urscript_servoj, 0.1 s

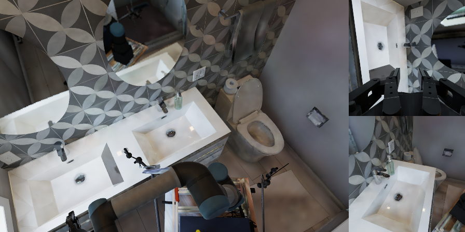R joints -62 -63 62 -102 -146 -8, -277 662 454, 67 50 -55, 50 23 83, 32. Camera -411 242 1472, 53 0 -85, 1 -100 0
servoj([-1.0743, -1.0948, 1.0830, -1.7725, -2.5500, -0.1426])
rq_move(159)

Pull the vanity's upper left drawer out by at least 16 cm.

servoj([-1.0983, -0.9353, 1.1146, -1.9216, -2.5572, -0.1342])
